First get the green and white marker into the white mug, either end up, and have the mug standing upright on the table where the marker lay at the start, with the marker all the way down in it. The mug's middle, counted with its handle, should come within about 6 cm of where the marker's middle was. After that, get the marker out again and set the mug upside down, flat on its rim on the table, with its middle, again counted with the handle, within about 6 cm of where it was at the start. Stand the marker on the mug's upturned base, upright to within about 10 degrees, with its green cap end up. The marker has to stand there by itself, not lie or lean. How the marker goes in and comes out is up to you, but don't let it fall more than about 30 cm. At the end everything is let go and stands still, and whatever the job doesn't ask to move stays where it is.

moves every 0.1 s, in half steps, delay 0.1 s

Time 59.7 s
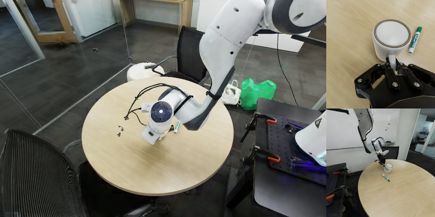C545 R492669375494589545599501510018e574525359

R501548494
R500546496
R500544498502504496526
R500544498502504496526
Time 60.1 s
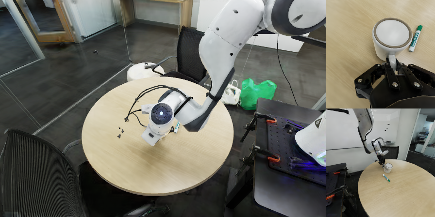C545 R492670374494589545600501510018e574527359

R502540500502502496526
R500530502502502498517
R496514502502502498507
R494498501
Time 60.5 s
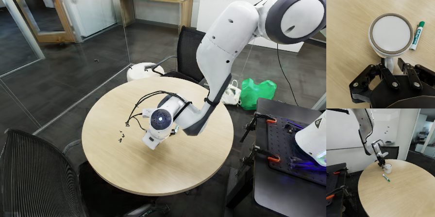C545 R493677374496589546600500509044e572531358

R496490498
R500490496
R504492496
R506494497
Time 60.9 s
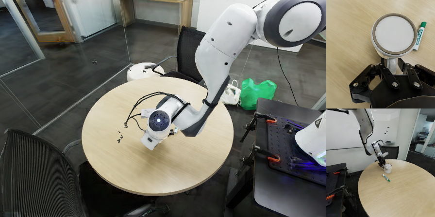C545 R491676374496588547600500508044e572532357

R506494499
R506494499
R507470495
R507446493
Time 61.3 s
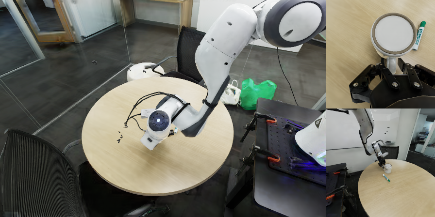C545 R491676374496588547600500508044e572530357

R511410489498498500500
R515382487496498500500
R530384499488502499504
R543394512482506498500
